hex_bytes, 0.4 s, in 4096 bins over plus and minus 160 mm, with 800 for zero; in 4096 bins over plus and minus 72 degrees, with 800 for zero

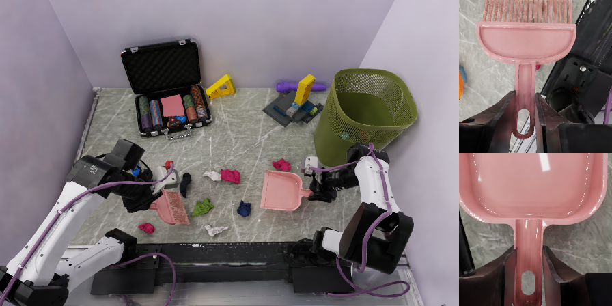R 282 829 356, -65 75 9, 19 4 98, 26. L -220 758 293, 36 92 14, 38 0 -93, 21. Camera 947, 2 85 52, 100 -3 0

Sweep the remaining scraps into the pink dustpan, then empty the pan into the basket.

7EE7F280380B7F47F8FFF800800800800800800FFF
